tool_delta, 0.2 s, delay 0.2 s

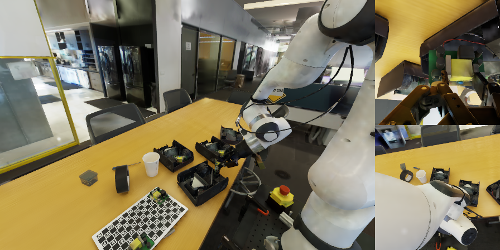R 184 494 615, -69 71 11, -16 -1 -99, 35. Camera 603, 2 42 91, 100 -4 0

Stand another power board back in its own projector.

R498508508500499498466
